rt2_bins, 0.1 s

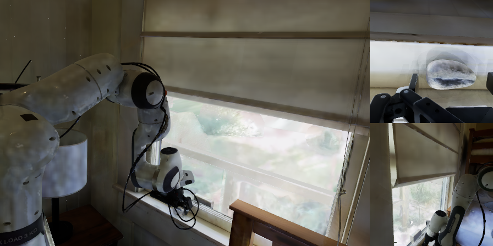R 630 209 -96, 32 12 -94, -34 94 0, 88. Camera -21 -592 560, 61 76 -22, 79 -61 9

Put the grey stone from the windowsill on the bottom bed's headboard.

0 128 126 128 128 128 130 0
